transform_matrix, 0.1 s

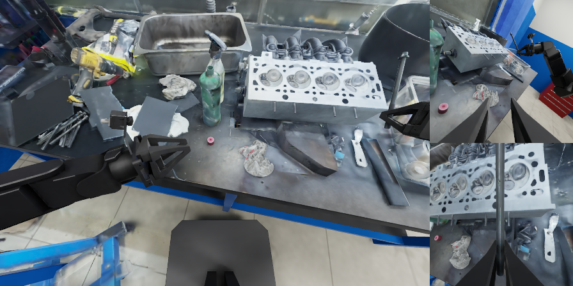R 455 -375 224, 75 18 -64, -2 -95 -30, 9. L 384 94 214, 39 -92 -6, -81 -37 45, 28. Base. Camera 219 24 515, 50 0 -87, 0 -100 -1
right matrix: 0.663 -0.024 0.748 0.455 -0.238 -0.955 0.180 -0.375 0.710 -0.297 -0.639 0.224; gripper: 0.009
left matrix: 0.437 -0.812 0.388 0.384 0.129 -0.370 -0.920 0.094 0.890 0.452 -0.057 0.214; gripper: 0.028
base: 0.000 0.000 0.000

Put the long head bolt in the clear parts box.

right matrix: 0.708 -0.088 0.701 0.462 -0.212 -0.973 0.092 -0.432 0.674 -0.213 -0.708 0.223; gripper: 0.000
left matrix: 0.437 -0.811 0.389 0.384 0.132 -0.370 -0.920 0.094 0.890 0.453 -0.055 0.215; gripper: 0.030
base: 0.000 0.000 -0.001
